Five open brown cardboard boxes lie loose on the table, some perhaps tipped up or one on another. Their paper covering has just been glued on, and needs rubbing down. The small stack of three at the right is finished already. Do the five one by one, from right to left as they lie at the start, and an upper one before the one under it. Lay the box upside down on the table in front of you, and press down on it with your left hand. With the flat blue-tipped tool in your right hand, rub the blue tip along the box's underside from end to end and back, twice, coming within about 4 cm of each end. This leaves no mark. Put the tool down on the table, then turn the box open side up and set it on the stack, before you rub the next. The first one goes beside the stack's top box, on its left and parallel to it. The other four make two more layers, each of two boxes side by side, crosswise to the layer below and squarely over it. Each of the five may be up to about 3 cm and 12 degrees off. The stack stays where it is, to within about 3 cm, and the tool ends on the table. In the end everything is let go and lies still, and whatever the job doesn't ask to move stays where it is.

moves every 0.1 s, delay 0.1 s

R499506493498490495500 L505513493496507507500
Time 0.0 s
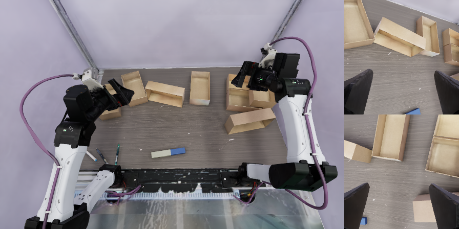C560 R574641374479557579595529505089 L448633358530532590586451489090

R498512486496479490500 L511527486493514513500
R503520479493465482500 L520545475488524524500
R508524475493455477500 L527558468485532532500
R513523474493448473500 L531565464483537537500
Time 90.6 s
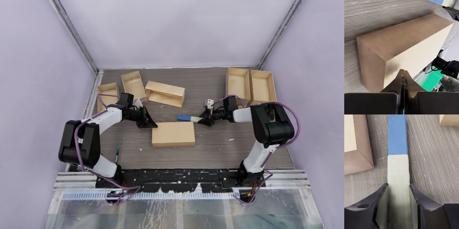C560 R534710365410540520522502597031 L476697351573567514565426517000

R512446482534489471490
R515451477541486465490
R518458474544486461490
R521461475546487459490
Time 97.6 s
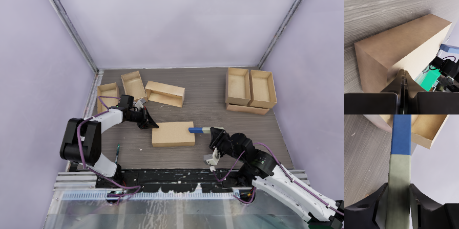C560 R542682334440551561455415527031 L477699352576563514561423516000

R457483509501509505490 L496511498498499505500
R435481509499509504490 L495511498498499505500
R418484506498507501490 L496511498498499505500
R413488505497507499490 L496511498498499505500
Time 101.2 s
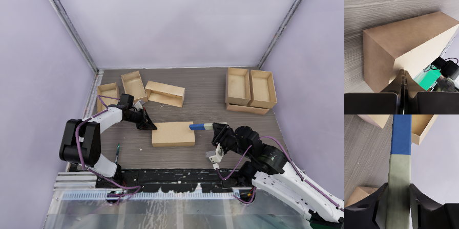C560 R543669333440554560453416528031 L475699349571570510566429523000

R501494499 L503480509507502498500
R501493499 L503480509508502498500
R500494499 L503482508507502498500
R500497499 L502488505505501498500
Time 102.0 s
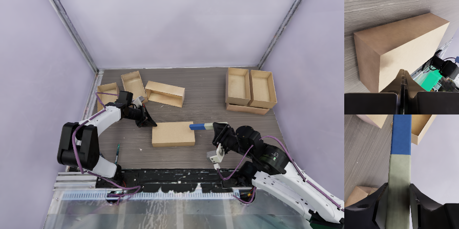C560 R543668332440554559453416528031 L475694352572568514566427518000

hold
hold
R491497501493498508490 L499501497497499499500
R482494502486496516490 L497502495495497500500
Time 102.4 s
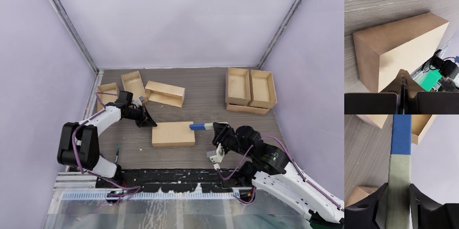C560 R543668332440554559454416529031 L475694351572568514566427518000

R477494514472499523490 L493503492492494501500
R473494524462501529490 L490504489490492501500
R473497535455503532490 L486504486488489502500
R473503539453504535490 L482504485487486502500
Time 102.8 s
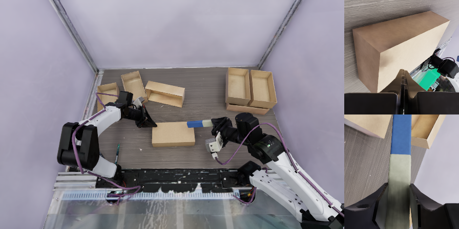C560 R541669339434558548472422555031 L475694351572568513565427521000

R473509538453504536490 L479505483486484502500
R474512537453505536490 L478506483485483503500
R475518537456505535490 L478507483484483503500
R477521539458505534490 L478507483484483503500
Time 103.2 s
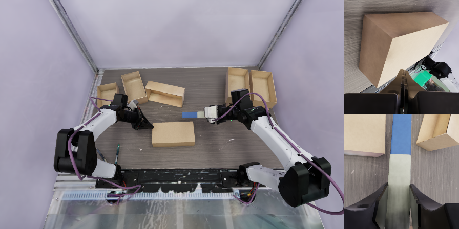C560 R537678355422556528501456590031 L470693348571569515562429534000

R482533531465504528490 L478509484485484503500
R486541524472503523490 L478510484485484503500
R489543511484501516490 L481512486487486503500
R491543504493499511490 L483514488489487503500
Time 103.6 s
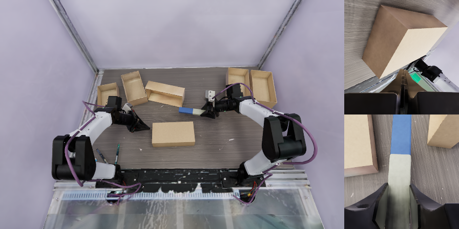C560 R534693367412545517517495598031 L465692346569570518557433547000

R494539496499498506490 L487517493492489503500
R497539492500497503490 L489519497495490503500
R498529490500497503490 L493522499496492503500
R498521490500497503490 L496524501498494503500
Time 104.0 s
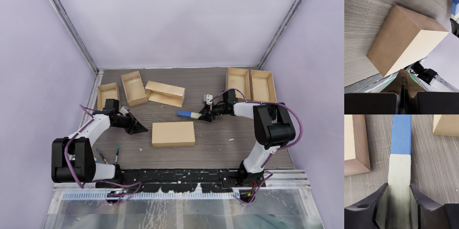C560 R533707368411542516518501598031 L463694344567571519554435554000

R498511489500497503490 L497526501498495503500
R498504489500497503490 L498529500497496503500
R498501487498497502514 L499529498497497503500
R499502484496497502500 L499528497497497502500
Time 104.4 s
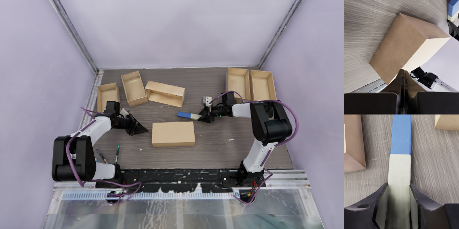C560 R533710369411542516518500598031 L463699345567571521553434554000

R501494482493499502522 L499526497497497502500
R504487480490500502510 L499525497496497502500
R507479478480509501506 L499524496496497502500
R509470478472517499500 L499522494495497503500
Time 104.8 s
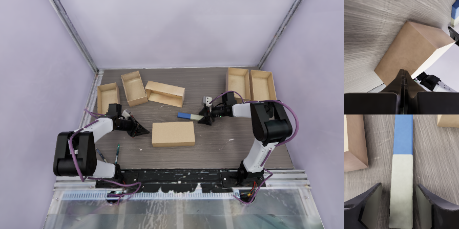C560 R534710367411543515519505598052 L464703345567571521553434554000

R506473475461528499500 L499519493495497503500
R504484471452535497500 L498517493495497503500
R503498464443541496492 L497515493495497503500
R502511455436543495492 L496515493494497503500
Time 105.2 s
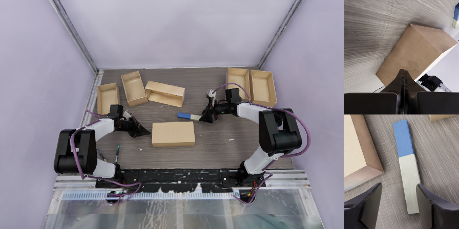C560 R536700365415547524542531585051 L465705345567571521553434553000

R501512453434543496485 L496514493494497503500
R501509456435544495490 L496514493494497503500
R501506459439543496484 L496513494495497503500
R500505461441541496490 L497512494495497502500
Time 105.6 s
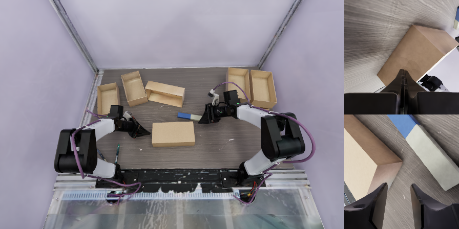C560 R535702356425562524566567533035 L464706345567572520553435555000

R498506465446538497484 L497508496497498502500
R496508467450535497490 L498504499
R493513473461527497485
R490519476470520497491
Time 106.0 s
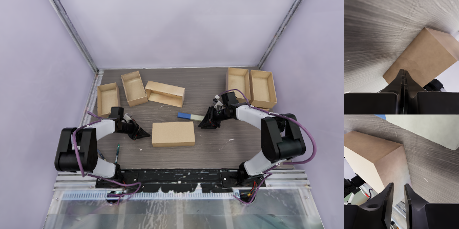C560 R533702350432571517567570475016 L464709343565574519553438558000

R491524477480510496486
R494527477486504496492
R498521482492501497500
R501514486495500497500
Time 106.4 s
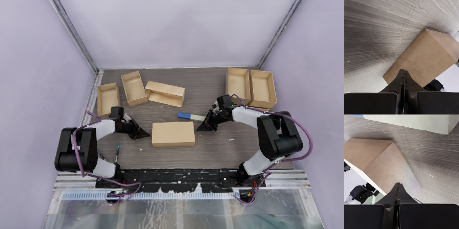C560 R530706347434574511564563455000 L464709343565574519553438558000

R502510488497499497500
R502510488497499497500
R502509488497499497500
R502509487497499497500
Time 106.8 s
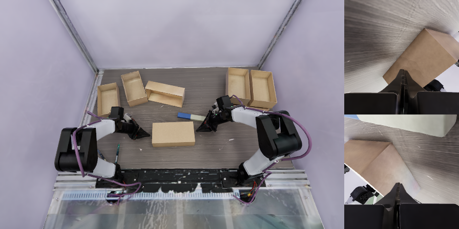C560 R530706347434575511563563454000 L464709343565574519553438558000

R502509488497499498500
R502506491
R501503496
R501500499
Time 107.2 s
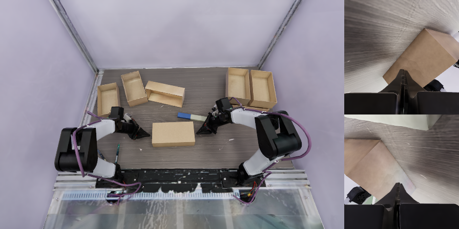C560 R530709344436576509565560453000 L464709343565574519553438558000

hold
R495501501500501499500 L504500503500498500500
R490501504501503499500 L507500507500496501500
R486498504 L511499505500496501500
R485495506 L512498503500497501500
R487491502500502500500 L511495499499497501500
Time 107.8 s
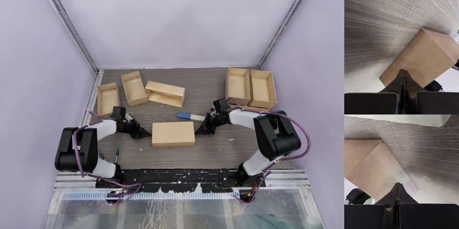C560 R527709344437577509565559453000 L466709344565574519553439559000

R489488499498502500500 L510492496499497501500
R487484498 L512489495
R484481498500499503500 L514487495500500498500
R484478497500497504500 L514485493498502496500
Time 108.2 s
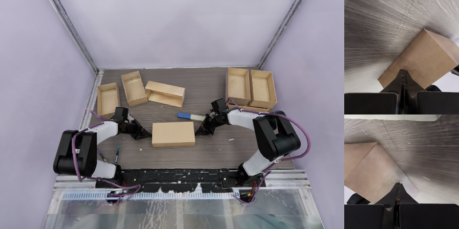C560 R527710343440580509566555450000 L467709343560577521554441560000

R484475496500496506500 L514482492497503494500
R484462496500496507500 L515470491497504493500
R483450498500496508500 L515457491497504493500
R480432503507492513500 L517439497505510490500
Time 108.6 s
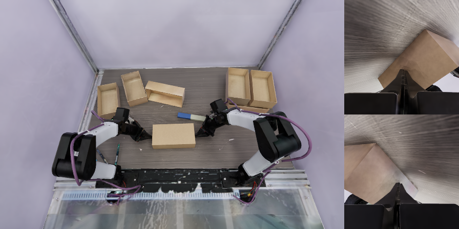C560 R527709340444582505569550448000 L467708340558579518556445563000

R478421508514488517500 L518426502512515487500
R475420512528480525500 L520426505527526482500
R472422516540473532500 L521427506538536478500
R473433515555465536500 L521442506552545476500
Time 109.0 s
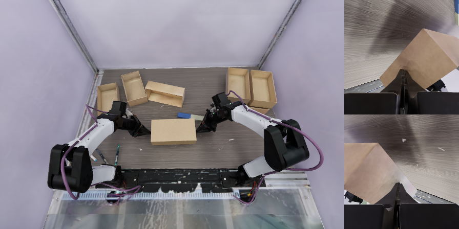C560 R527696342441580510571557460000 L467695342561576521561438549000

R474442514568459538500 L521454508565551476500
R477454506576454529500 L520463507574554482500
R478460502581452520500 L519469505580553488500
R480462506585452508500 L516472502581550497500
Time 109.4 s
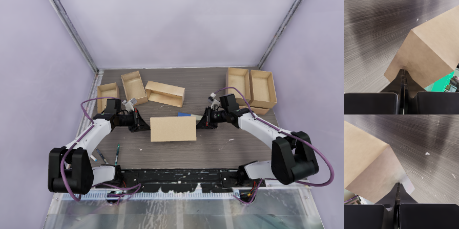C560 R526691345424560525564575515000 L469689345578557526561422489000

R482464508587454499500 L514473502582546504500
R483466506588455493500 L512475503582541510500
R484469503587457490500 L512479503581538515500
R485472502587458488500 L512482502579537518500
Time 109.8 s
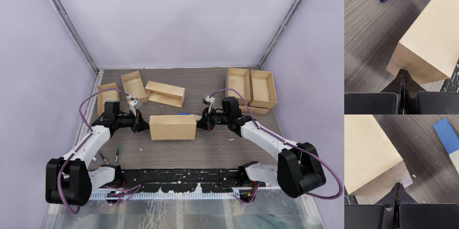C560 R525688346417546531549535580000 L469686346584545530549460422000

R485472503587459486500 L510484503578535521500
R485472503587459485500 L509486503575533524500
R485472503586459484500 L507489502573531527500
R485473503582461484500 L507493500566530529500
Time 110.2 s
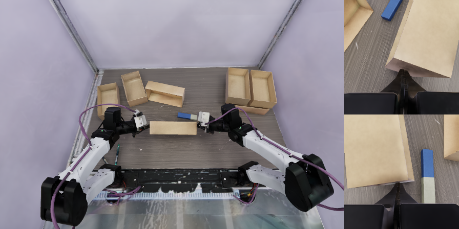C560 R525688344415543530514464592000 L470685345585542533522529407000

R485473503578463484500 L506496499559529531500
R485481503566468488500 L508499503550524526500
R486489502554472492500 L509502505542520521500
R486496500539479498500 L509509503529515512500
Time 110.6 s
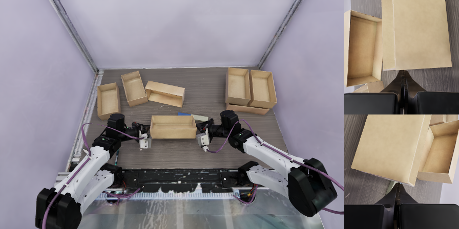C560 R525690345416545530477420556000 L470688344580547536487573433000

R486500498527484502500 L508510503521511506500
R487501495517490506500 L508509500514507500500
R487500493511494508500 L508509496509504497500
R488499492509495508500 L507509495507503496500
